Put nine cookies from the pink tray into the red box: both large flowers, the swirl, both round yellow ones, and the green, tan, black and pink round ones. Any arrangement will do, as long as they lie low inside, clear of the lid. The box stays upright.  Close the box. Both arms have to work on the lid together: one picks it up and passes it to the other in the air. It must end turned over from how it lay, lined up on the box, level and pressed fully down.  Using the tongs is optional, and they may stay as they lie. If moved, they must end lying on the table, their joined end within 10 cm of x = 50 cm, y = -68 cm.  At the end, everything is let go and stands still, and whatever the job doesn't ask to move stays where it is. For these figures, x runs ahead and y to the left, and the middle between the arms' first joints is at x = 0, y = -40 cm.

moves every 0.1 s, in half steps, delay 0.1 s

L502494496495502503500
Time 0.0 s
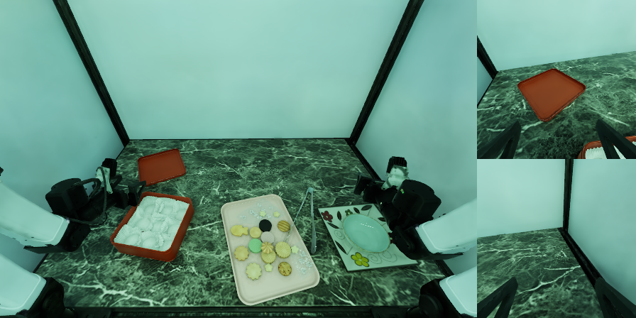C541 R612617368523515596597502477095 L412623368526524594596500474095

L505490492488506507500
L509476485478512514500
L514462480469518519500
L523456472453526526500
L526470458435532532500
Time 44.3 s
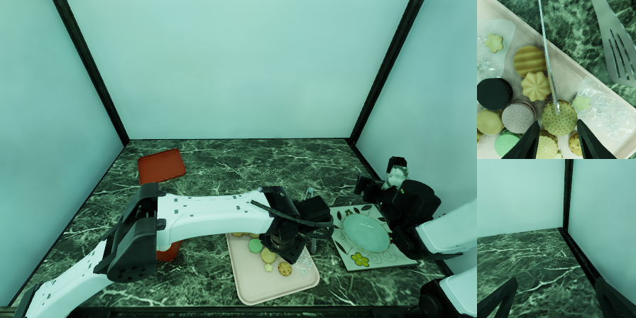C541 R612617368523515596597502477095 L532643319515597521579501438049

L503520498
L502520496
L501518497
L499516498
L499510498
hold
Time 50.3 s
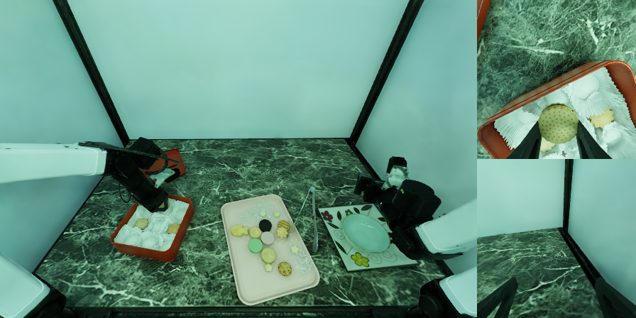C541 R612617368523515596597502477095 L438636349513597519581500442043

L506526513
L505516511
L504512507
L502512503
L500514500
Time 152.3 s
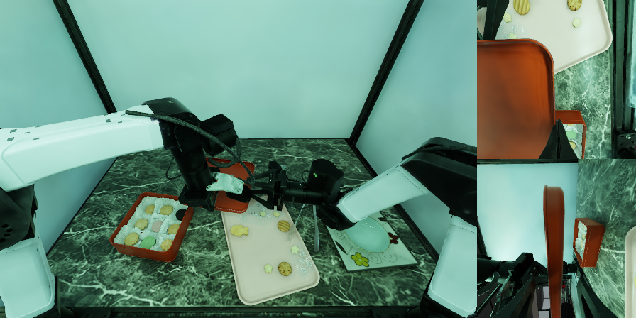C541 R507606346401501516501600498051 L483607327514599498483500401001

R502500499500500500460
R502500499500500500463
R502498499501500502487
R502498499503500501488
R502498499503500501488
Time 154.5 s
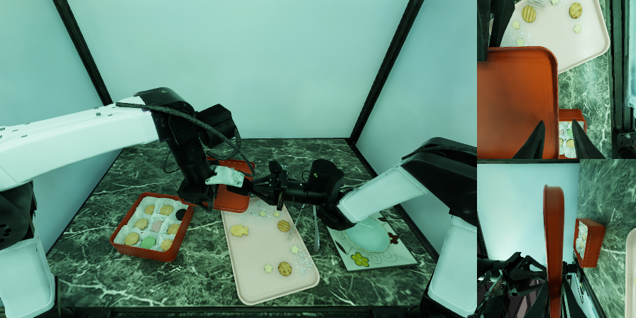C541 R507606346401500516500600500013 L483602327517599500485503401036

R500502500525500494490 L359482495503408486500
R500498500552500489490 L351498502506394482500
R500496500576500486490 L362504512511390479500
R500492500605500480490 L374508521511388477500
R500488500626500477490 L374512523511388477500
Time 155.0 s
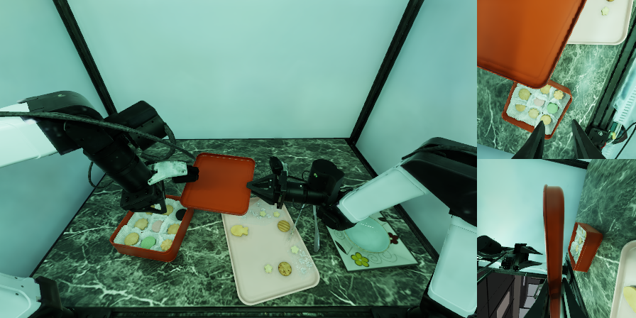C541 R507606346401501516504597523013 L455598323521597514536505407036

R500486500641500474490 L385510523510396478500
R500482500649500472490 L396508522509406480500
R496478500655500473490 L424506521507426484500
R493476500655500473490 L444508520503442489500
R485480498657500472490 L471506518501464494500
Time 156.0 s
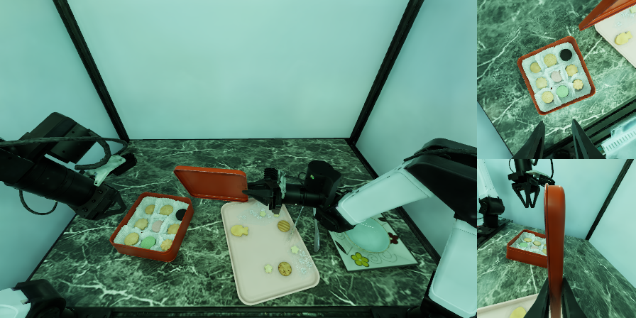C541 R504605344401502515513461591013 L430600324518593533586502449036

R425506492654502472490 L500504512500492500500
R402524485649502467490 L501504509
R372542475622502465490 L501504506
R357552470597502464490 L499504503
R363550476565506468490
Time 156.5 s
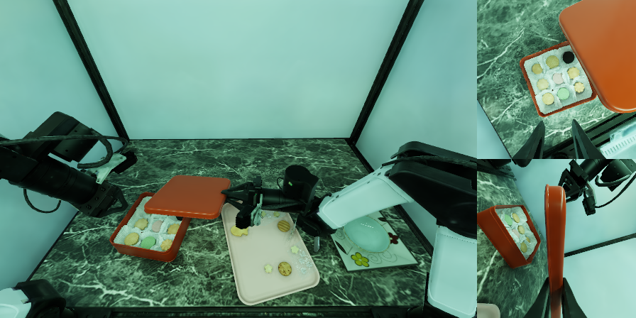C541 R487605338401502513501404528013 L430600325517592534588502452036

R375550483543508471490
R408546495525510475490
R431540502515510479490
R461530510507508484490
R480516513501508490490
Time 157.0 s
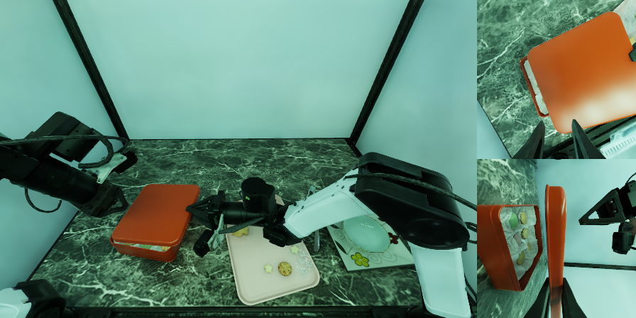C541 R467612331402511514489401503013 L430600325517592534588502452036

R487508510499506494490
R489504509497504495490
R488500507
R489498505
R490498504
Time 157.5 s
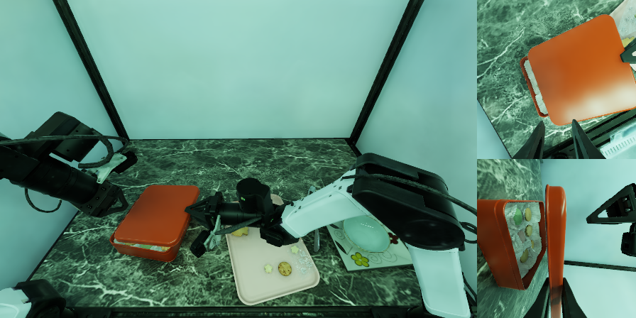C541 R466613333402515517486401502014 L430600325517592534588502452036

R493502500
R496506498
R499504498
hold
hold
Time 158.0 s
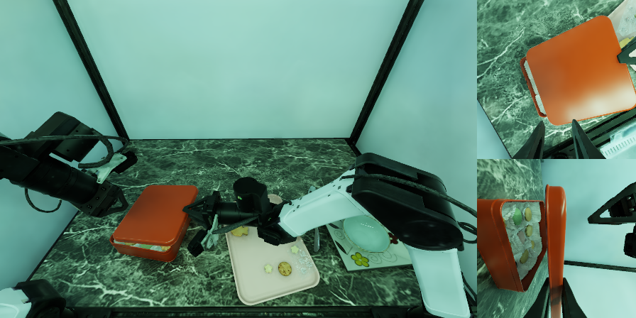C541 R465614333403516517484401503014 L430600325517592534588502452036

hold
hold
hold
hold
R478504506501498502490
R461510512
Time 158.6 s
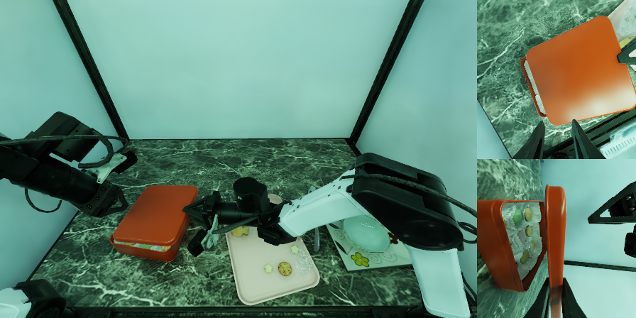C541 R465614333403516517484401503014 L430600325517592534588502452036

R448514515502498503490
R453522512
R464522506
R469516503499496498490
R478510502
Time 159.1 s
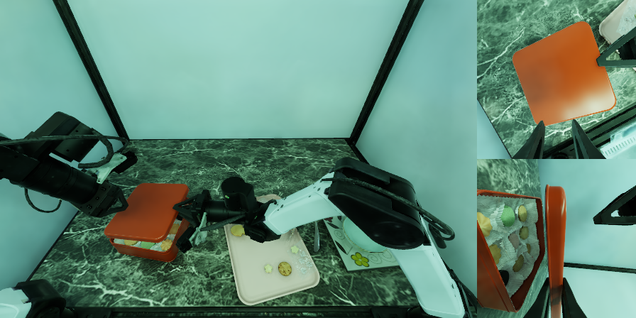C541 R457616336402513517487401502014 L430600325517592534588502452036

R486514499
R492520498
R493526497
R493526497
R493520497
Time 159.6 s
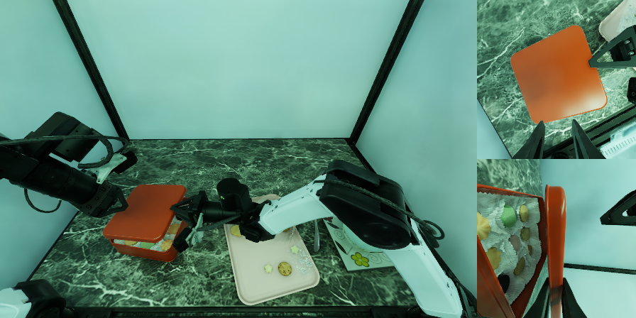C541 R455619337402514516486401503014 L430600325517592534588502452036

R495508496
R495498496
R495492496
R495490496
R495490496
R495490496
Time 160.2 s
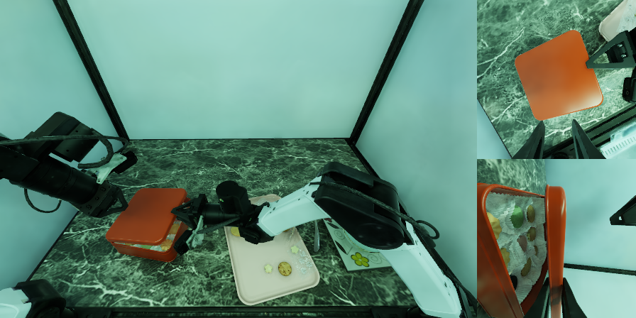C541 R454621337403516516484401503014 L430600325517592534588502452036

R496494498
hold
hold
hold
hold
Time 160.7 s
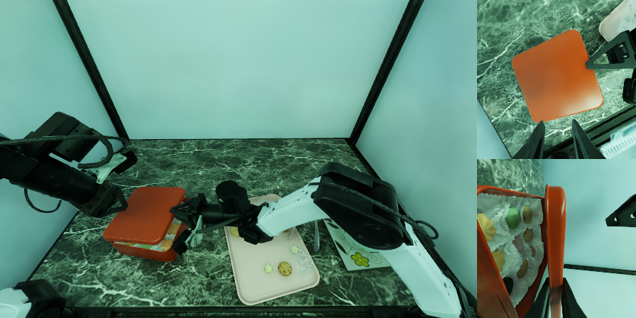C541 R454620337402514516486401502014 L430600325517592534588502452036

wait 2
R504508502
R505514504501500497490
R509518506
R510520508
R512520509
R516524507
R519524507502502499490
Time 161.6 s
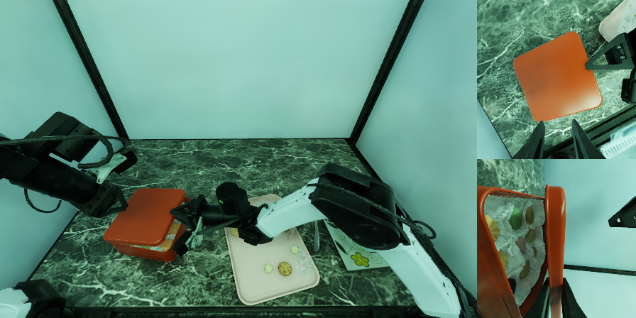C541 R454622336402514516486401502014 L430600325517592534588502452036

R519524507
R519526507
R517526508
R517528508499502494490
R519528507499502494490
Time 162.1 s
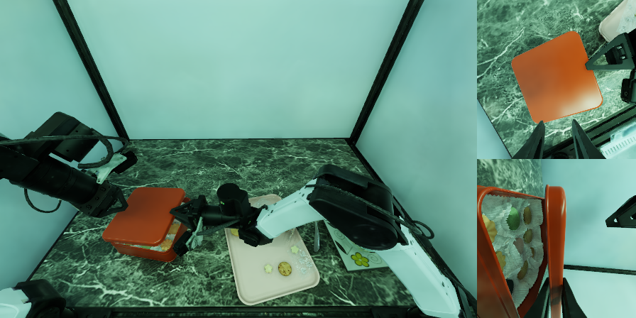C541 R454621336402512516488401501014 L430600325517592534588502452036

R519528507499502494490
R516526507499502494490
R510516505
R505506504
R503504505
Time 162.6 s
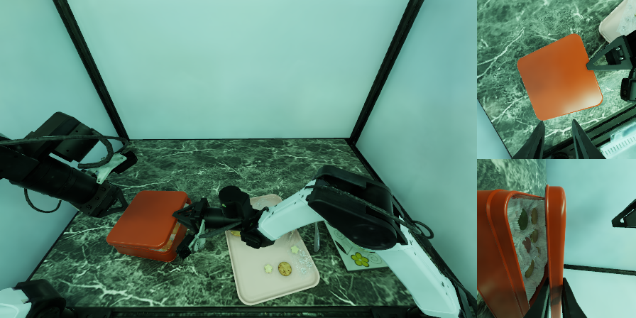C541 R455624336402514516486401502014 L430600325517592534588502452036

hold
hold
hold
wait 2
R499500498500500500514
R499500498500500500507
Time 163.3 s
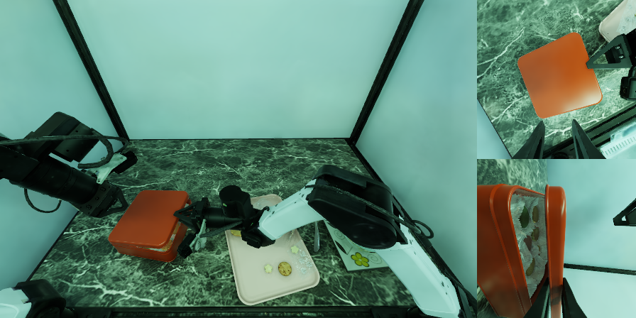C541 R456625336402514516486401502014 L430600325517592534588502452036

R500500500500500500506
hold
hold
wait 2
R509496499501500497500
R518492496
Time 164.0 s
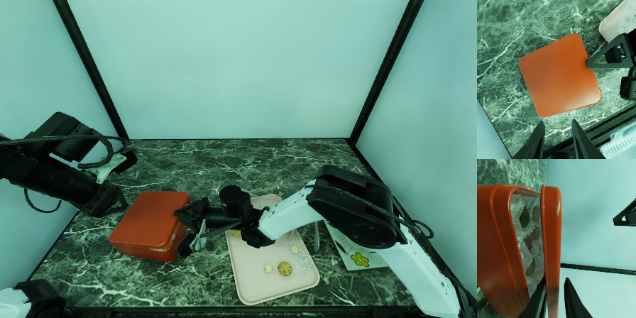C541 R456625336402514516486401502021 L430600325517592534588502452036

R538484493499500494500 L505514509495500503500
R550468490499500491500 L508528514489500505500
R566436490500502493500 L518560529478500511500
R575420489500502493500 L524586544467500515500
R579412487500504493500 L531610558462500519500
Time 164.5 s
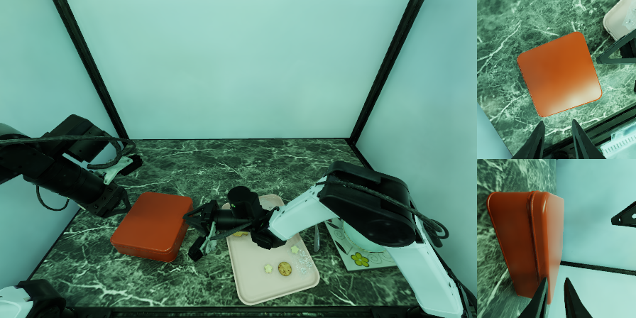C541 R464626335404521516480402503020 L431605327513595527588502452036

R579416487499504491500 L536620567460500520500
R572436487498504489500 L534604559472500512500
R564454486497504488500 L529584551485500507500
R552472489497504488500 L520554532
R543484490497504488500 L513538520
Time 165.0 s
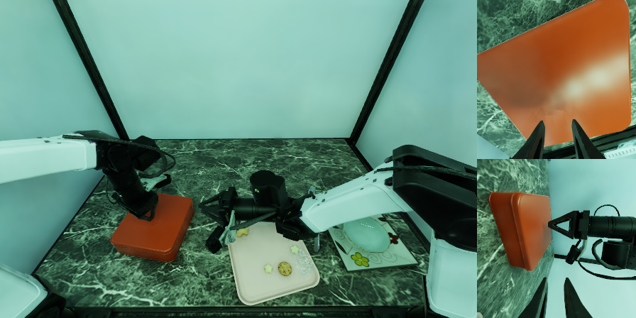C541 R477611333404523519477403503020 L435627335500600502588501452036

R528490492496502490500 L506532510
R518494496498502492500 L503536501
R512496500497502495500 L501530497
R511496498 L502522499
R509492499 L501516497
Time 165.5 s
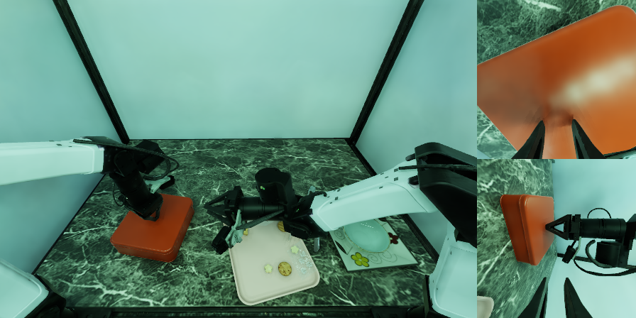C541 R480610332406527519473404504020 L436631337501600505588501452036

R509490499 L500514496
R507490500 L500514496
R506492501 L499514494
R503498501 L499512494
L499508494
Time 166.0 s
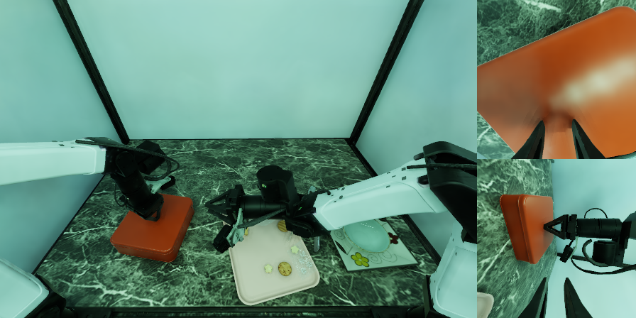C541 R481609332406527519473404505020 L436632337501600505588501452036

R501504502 L500506496
L500506496
L500506496
L500506496
L500506496
L500506496
L500506496
L500506496
L500506496
L500506496
R500500500500500500530 L499484498507500496500
R499500498500500500530 L501464502514500492500
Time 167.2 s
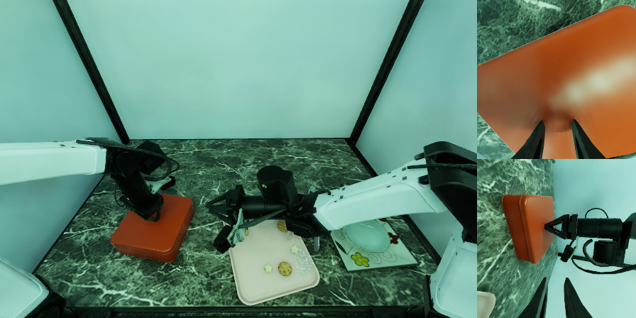C541 R481609332406528519473404505025 L436632337501600505588501452036

R500500500500500500520 L502428499526500484500
L501392497537500480500
L490362480542500477500
L477352458539500479500
L468372440528500485500
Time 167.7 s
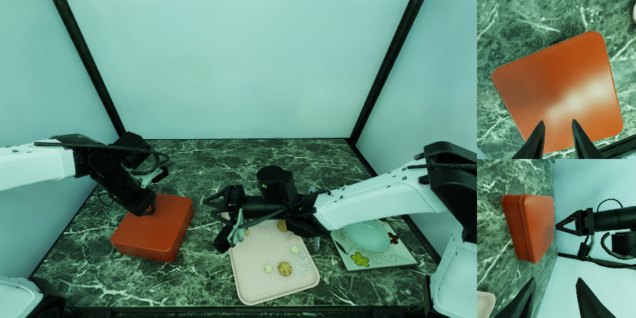C541 R481609332406528519473404505049 L436620336510597521588501452036

L464392433520500490500
L470418443515500493500
L477430458511500495500
L488444477510500494500
L495454491509500495500
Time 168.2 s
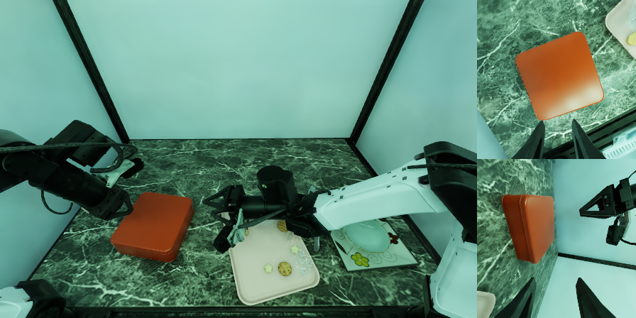C541 R481609332406528519473404505049 L430606326515594530588501452036

L499460498510500494500
L501462502510500494500
L503460505513500494500
L503460505513500494500
L503464505510500494500
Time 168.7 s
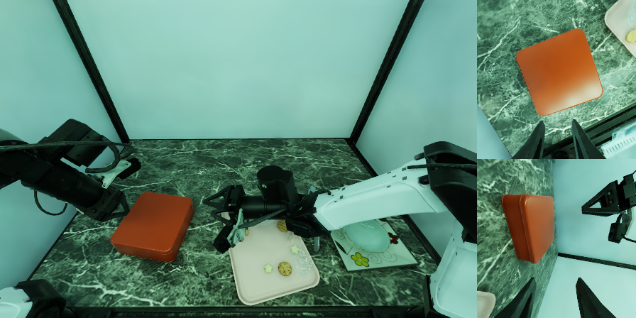C541 R481609332406528519473404505049 L430604325515594530588502452036

L502476503507500496500
L500492500
hold
hold
hold
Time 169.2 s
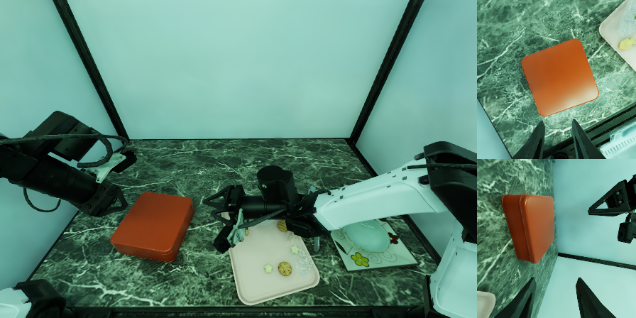C541 R481609332406528519473404505049 L430600325517592534588502452036

hold
hold
hold
hold
hold
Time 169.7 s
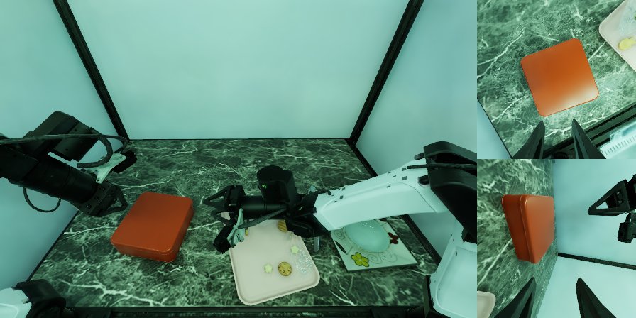C541 R481609332406528519473404505049 L430600325517592534588501452036

hold
hold
hold
hold
hold
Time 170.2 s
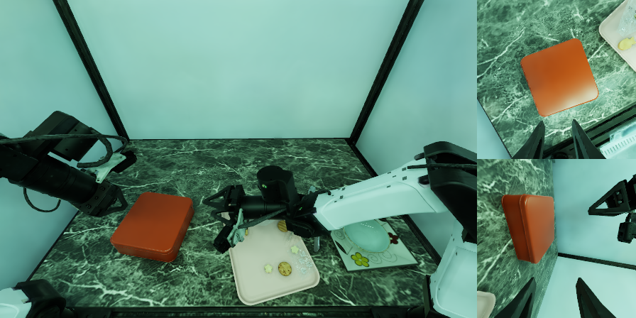C541 R481609332406528519473404505049 L430600325517592534588501453036

done
